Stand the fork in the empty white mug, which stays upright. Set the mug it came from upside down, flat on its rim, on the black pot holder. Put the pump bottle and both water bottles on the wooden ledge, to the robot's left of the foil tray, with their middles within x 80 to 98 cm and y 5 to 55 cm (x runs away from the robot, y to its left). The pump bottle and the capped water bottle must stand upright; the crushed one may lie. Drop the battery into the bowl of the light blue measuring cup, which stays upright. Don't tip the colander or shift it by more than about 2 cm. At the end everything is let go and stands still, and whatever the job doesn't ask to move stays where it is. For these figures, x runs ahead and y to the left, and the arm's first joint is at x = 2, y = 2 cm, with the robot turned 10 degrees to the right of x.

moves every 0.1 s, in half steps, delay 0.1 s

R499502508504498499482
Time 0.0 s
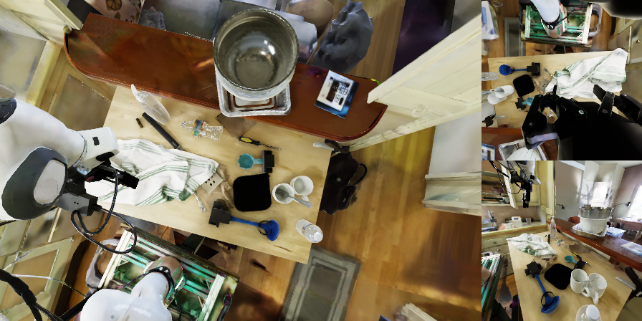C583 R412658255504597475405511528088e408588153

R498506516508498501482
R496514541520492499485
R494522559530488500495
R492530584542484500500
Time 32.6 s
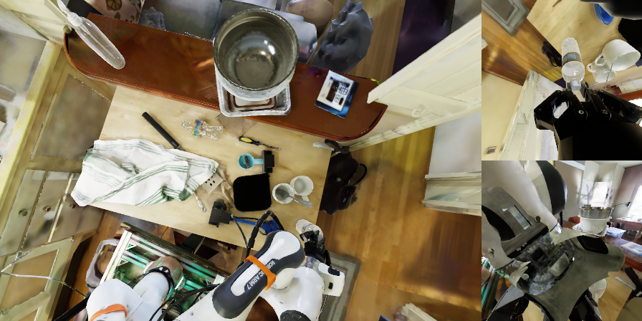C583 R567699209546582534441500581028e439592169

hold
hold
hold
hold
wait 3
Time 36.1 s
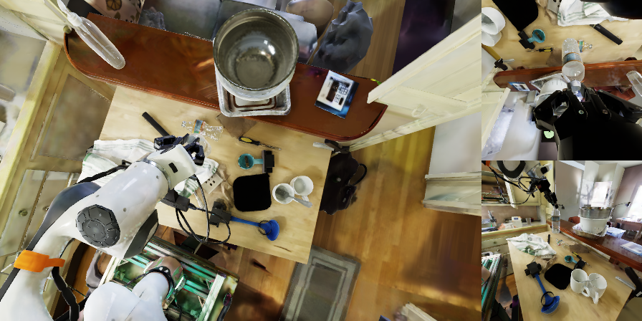C583 R459651288520581555406500534028e401589144

R379468627496480503490
R388470637494480503490
R398472646494480503490
R408476659494480503490
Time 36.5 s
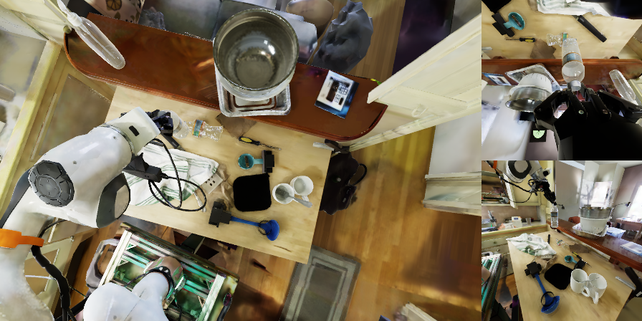C583 R437648308514581557403500523028e406588156

R415478670496480503490
R422482677496480503490
R425484683496480503490
R428486686496480503490
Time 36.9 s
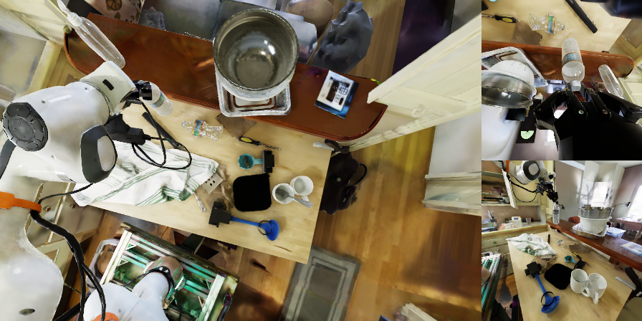C583 R423647330508581558401501512028e414590174

R426486688496480503490
R426486688496482503490
R426488688496482501490
R436496671496484501490
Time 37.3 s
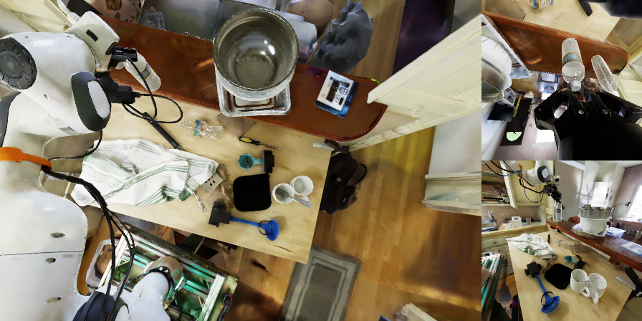C583 R413647351502581558400500503028e421598194

R445504653498486500490
R468514618500492500490
R483526581499494496490
R495536547497496494490
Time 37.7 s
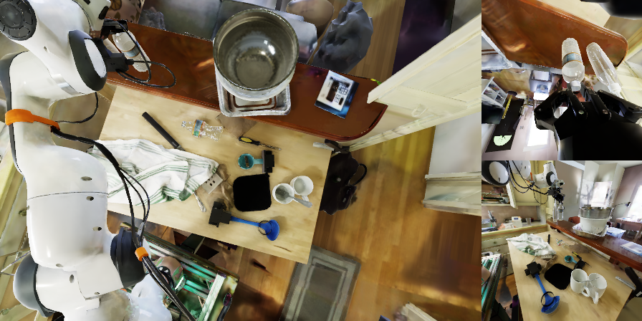C583 R404650371495581558400496497028e423613215

R497538525497496492490
R499524510499496490490
R499514506499496490490
R499500504501496490490
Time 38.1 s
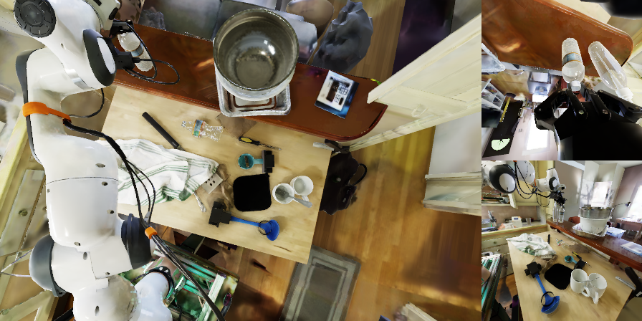C583 R404657374495582557400496497028e423618219

R497494505501496490490
R497492505503496490490
R499492504503496490490
R499492504503496492490
R498494502501496492490
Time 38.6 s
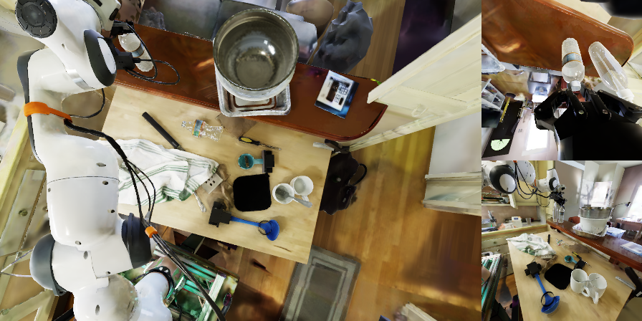C583 R404657374495582557400496497028e423618219

R498494502501496492490
R498492500501498494490
R500494500
R502496498
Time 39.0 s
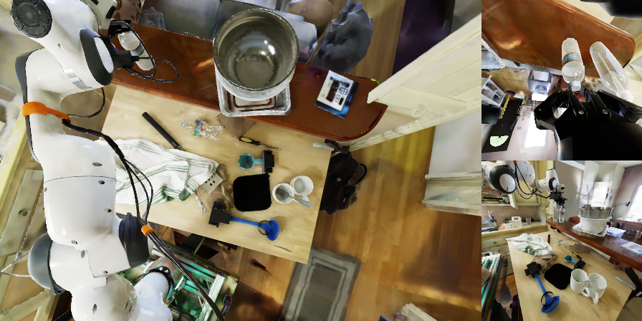C583 R403657375497582557400499495028e421618220

R504498497
R504500497
R501502496
R501502496
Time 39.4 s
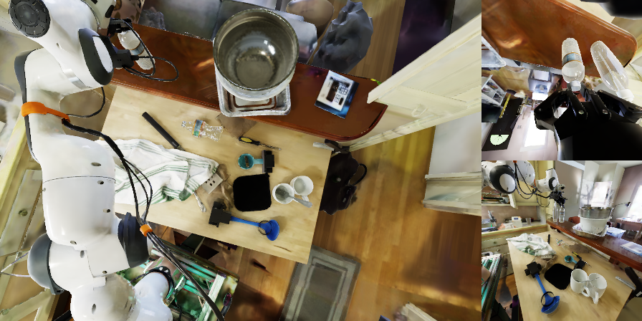C583 R404656375497582558400500495028e421618220

R499502496
R499504496
R499504496
R499510496
R499514496
R499520496
R499526496
R502526498
R502522500
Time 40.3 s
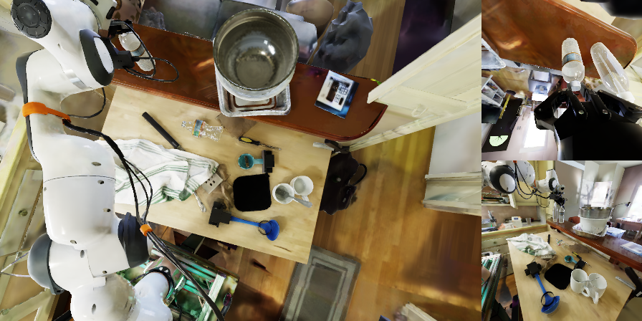C583 R403659374497582556400500495028e421618220

R502516500
R500510502
R500506502502500502532
R500504502504500501532
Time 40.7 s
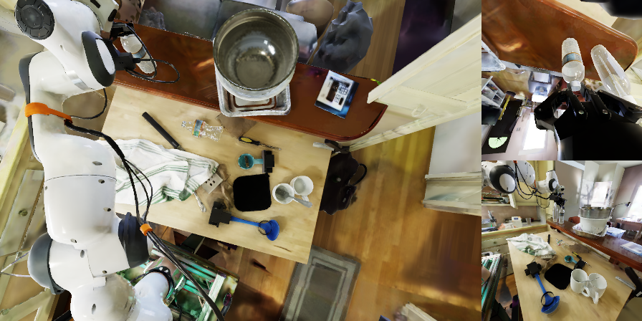C583 R404660374498583556400501495028e421618220

R501496492504500501532
R501494482502500502524
R505482449500502502515
R505470421498502502507
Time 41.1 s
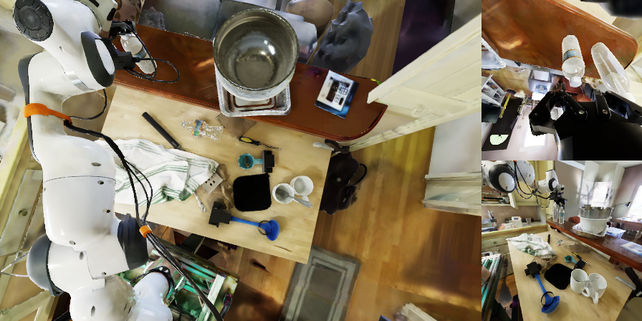C583 R404658374498582558400501495057e422616218

R511476395497510507500
R515486379495518511500
R528520373494534515527
R540552373495546519527
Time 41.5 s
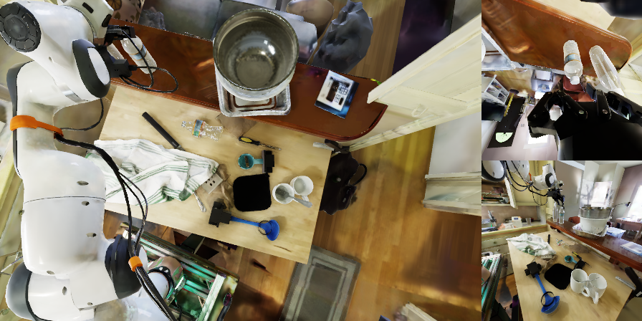C583 R407651363500581558400499501062e422606207

R551582375493558523525
R560598380494564527516
R564602382496568529507
R564600384498570529500
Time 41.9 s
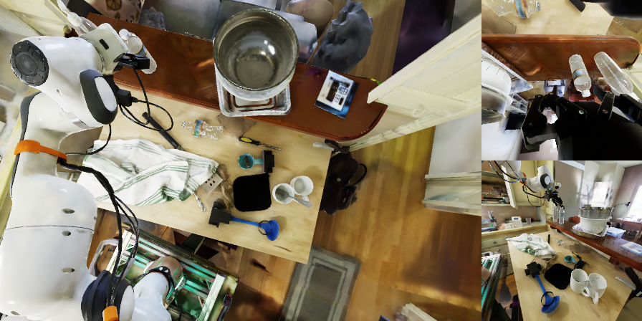C583 R414660350507583556404491526088e421598197

R564598386498570529500
R563594388498570527500
R561594392497570525500
R560594398499570524500
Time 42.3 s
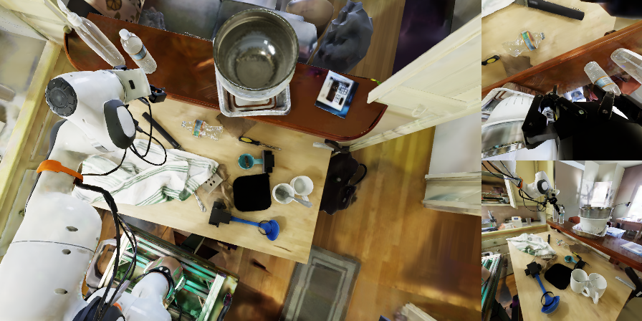C583 R426675335515586549424478561088e420594188

R557598407499570524500
R556602413499570524500
R556608423499570524500
R553610432499570524500
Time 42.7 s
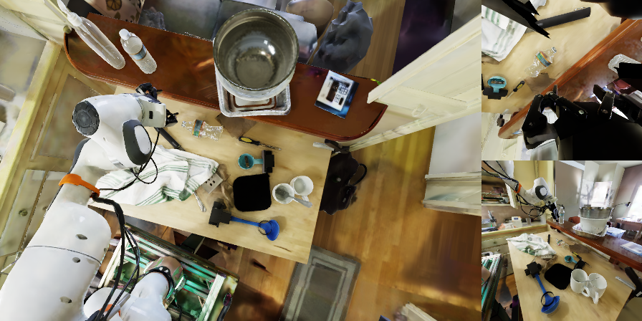C583 R435687324521588542449473581088e420593185

R552614438502570526500
R551618446502568526500
R549624450502568526500
R550628454500568526500
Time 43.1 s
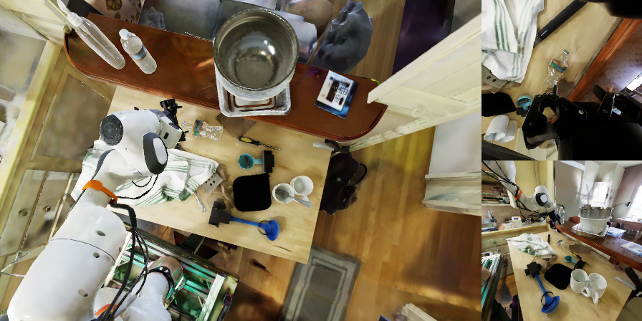C583 R444702314524591534483470594088e422594186

R543620461499562524500
R538610468499558522500
R525584478501544518500
R516564486502532514500
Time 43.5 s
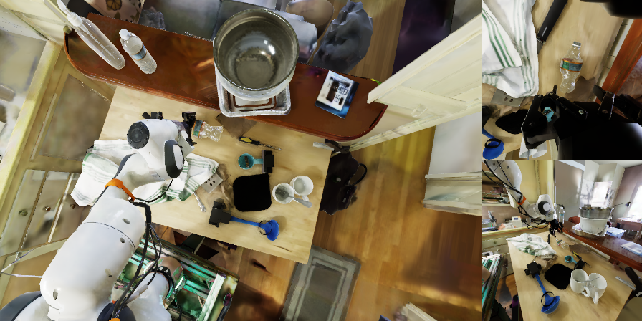C583 R453718307524594525516471594088e425596191

R503540495503520510500
R496526499503512506500
R492518501503506506500
R490516501501504504500
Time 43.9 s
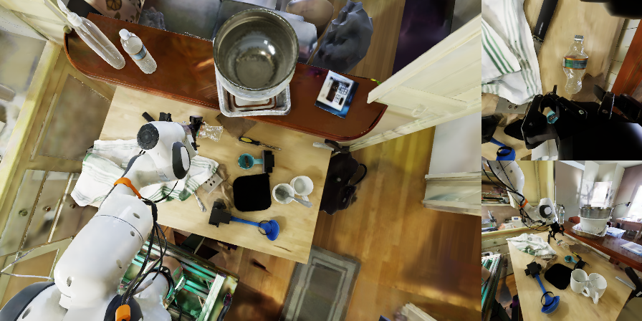C583 R455722305523595523526471592088e427598194

R490516501
R490516499
R490514501
R490512501
